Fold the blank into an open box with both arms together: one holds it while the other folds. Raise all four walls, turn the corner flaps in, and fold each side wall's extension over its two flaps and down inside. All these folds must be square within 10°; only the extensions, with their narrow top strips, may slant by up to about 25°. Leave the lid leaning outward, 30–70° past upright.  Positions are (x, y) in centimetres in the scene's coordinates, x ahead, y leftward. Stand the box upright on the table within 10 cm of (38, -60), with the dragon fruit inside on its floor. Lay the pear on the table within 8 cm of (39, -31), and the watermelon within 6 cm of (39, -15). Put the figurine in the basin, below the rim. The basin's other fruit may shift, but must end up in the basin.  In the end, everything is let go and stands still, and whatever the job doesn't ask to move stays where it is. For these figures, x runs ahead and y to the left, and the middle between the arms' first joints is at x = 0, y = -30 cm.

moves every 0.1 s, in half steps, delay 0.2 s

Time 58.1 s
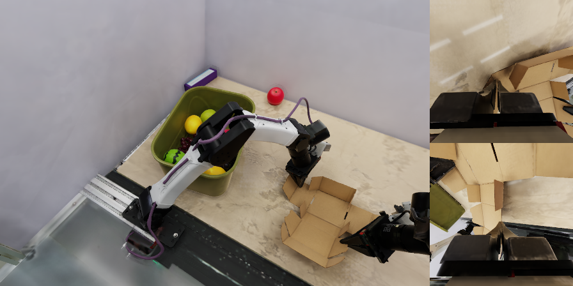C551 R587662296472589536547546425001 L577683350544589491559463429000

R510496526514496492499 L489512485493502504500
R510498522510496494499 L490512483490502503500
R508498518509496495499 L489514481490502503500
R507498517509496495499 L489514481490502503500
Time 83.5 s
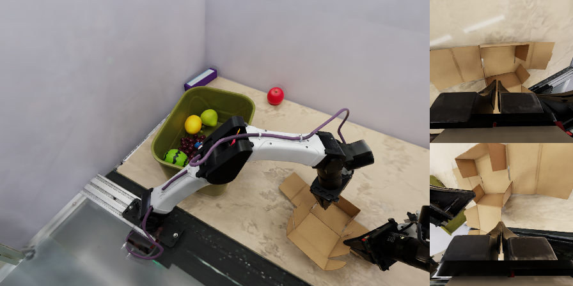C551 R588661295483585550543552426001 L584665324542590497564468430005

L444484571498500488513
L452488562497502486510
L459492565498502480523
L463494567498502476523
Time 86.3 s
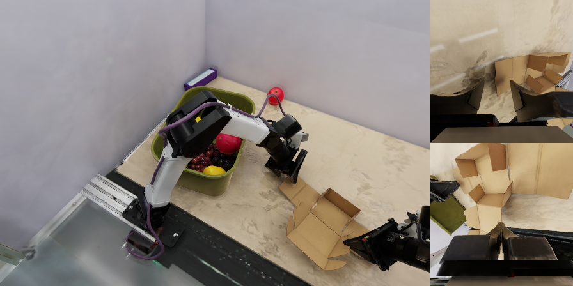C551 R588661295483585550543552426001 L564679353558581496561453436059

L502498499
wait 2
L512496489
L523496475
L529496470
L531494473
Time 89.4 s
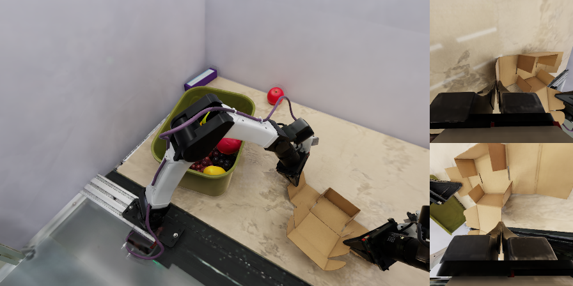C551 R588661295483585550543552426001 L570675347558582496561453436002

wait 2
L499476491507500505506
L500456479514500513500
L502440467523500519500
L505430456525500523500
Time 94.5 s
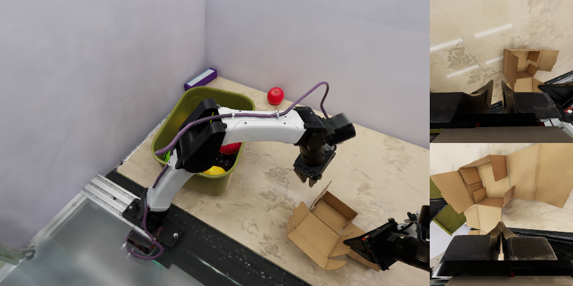C551 R588661295483585550543551426001 L571657337541591507569474432018

L560474480498508473512
L562480471501506478523
L559492462501504486515
L557514458499504489522
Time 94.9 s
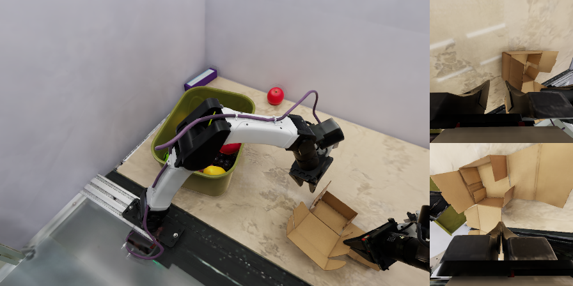C551 R588661295483585550543552426001 L574662336548588502565466433037

L550532467498502492513
L543538475505498501496
L541534483512498509494
L539524484516498512494
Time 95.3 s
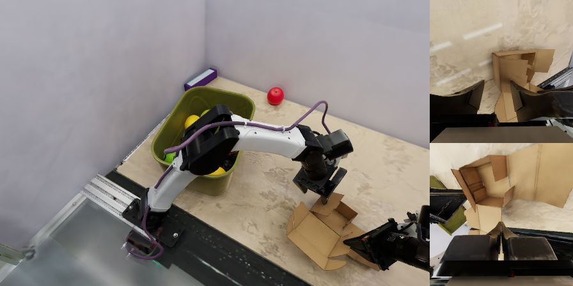C551 R588661295483585550543552426001 L579667330548587500563465431057

L523518492521498516494
L501518502521496520494
L491516512522494522494
L488516516522494522494
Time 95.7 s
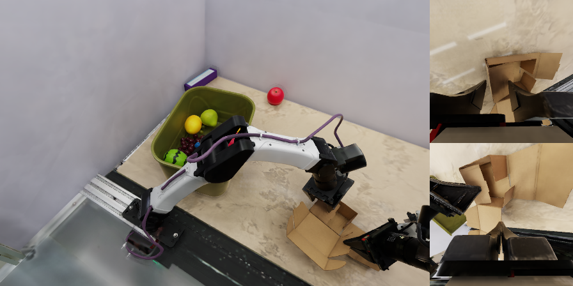C551 R588661295483585550543552426001 L585673326543590505564474427044

L487510514516496516495
L485502513519496517494
L481494515523498519494
L483488519526498522495
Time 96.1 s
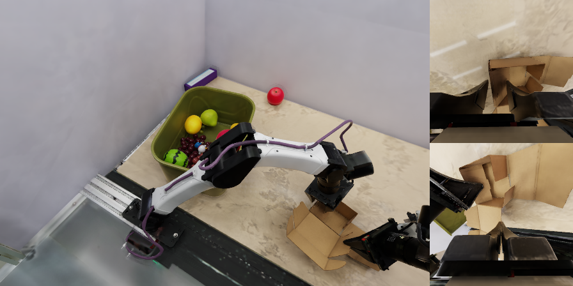C551 R588661295483585550543552426001 L584675327536593512566484427039

L485490513522498518494
L481496511515498514494
L480500509509500511494
L487498510507500508494
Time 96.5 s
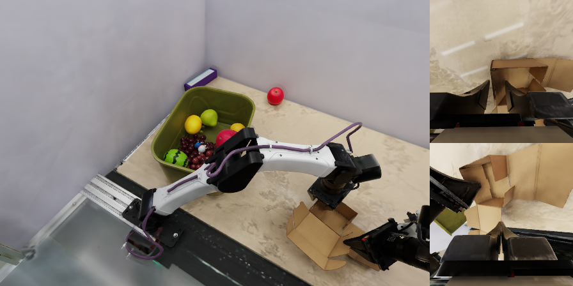C551 R588661295483585550543552426001 L584674329530593520568494426031

L493496508506500503494
L496496509506500503494
L498496508505500501494
L499496505503500501494
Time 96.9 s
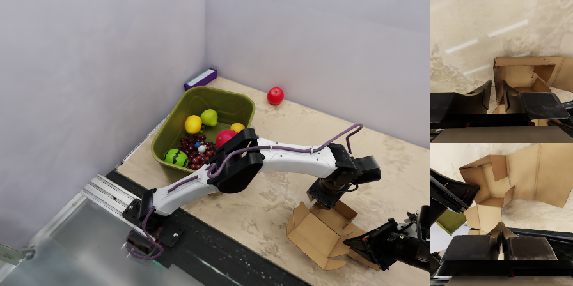C551 R588661295483585550543552426001 L582675329527594521568497427023

L499498503503500501494
L500498500500500500494
L500498500500502500494
L500500500500502500495
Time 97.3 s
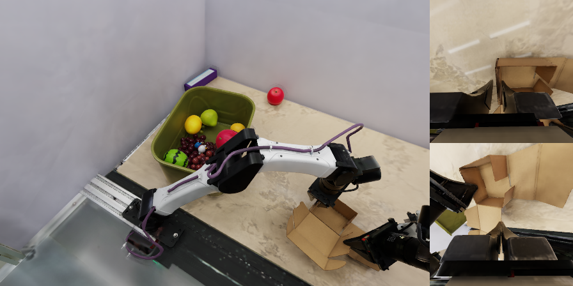C551 R588661295483585550543552426001 L582674330526594523568499427015

L500500500500500500495
L500500500500500500495
L500500500500500500495
L501500502500500500495
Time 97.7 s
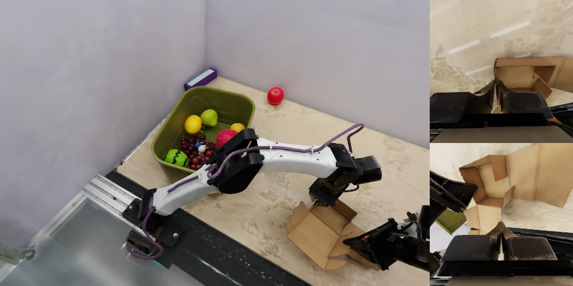C551 R588661295483585550543552426001 L582674330526594523568499426007

L501500502500500500495
L501500502500500500495
L500500500500500500507
hold
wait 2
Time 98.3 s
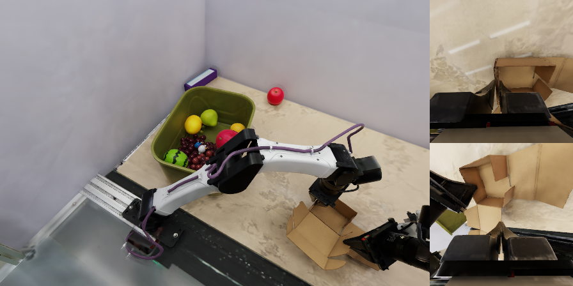C551 R588661295483585550543552426001 L582674330526594523568499426006

R502500499499500498518
R502500499499500498518
R502500499500500500516
hold
hold
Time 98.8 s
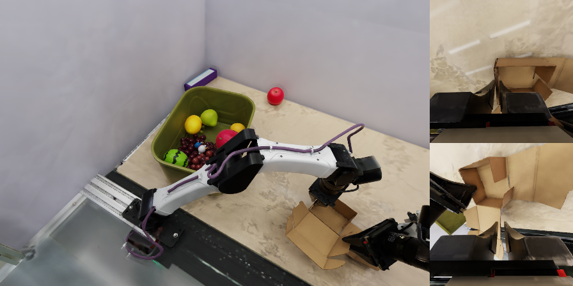C551 R589661295484585550543551426018 L582674330526594523568500426007

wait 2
R502474483
R507448468
R512424456
R507430468
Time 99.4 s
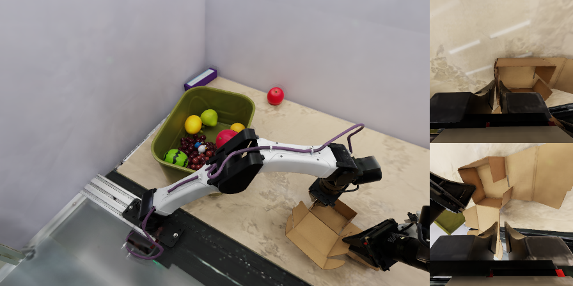C551 R589660294484586549543551425018 L582674330526594523568500426007

R508460477492480502493
R508492482481464504493
R519502489474454503490
R528506493475448501495
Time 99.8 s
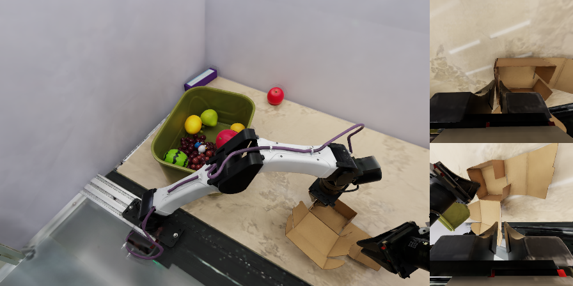C551 R592651290484586548547550427012 L582674330526594523568500426007

R530528499484460500490
R531546505495474499495
R535568512499486498500
R527560515502494499500
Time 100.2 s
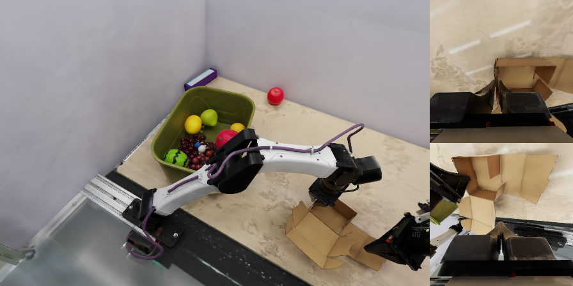C551 R596654290475591534559542431001 L582674330526594523568500426007

R522570522
R519574529504496500500
R518588536
R515572531503498501500
